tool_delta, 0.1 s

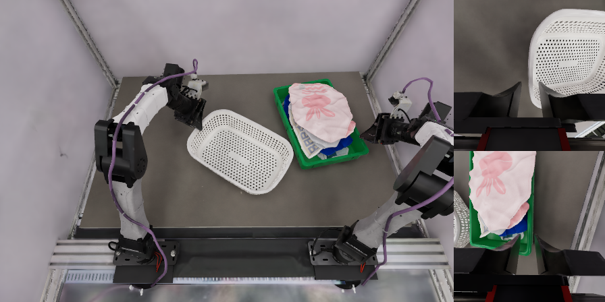R 467 765 487, -36 63 69, 93 31 21, 34. L -142 760 542, 43 87 23, 80 -25 -55, 40. Camera 860, -3 87 49, 100 4 0

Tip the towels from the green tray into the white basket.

R474507524498497499501 L493497536501497499460
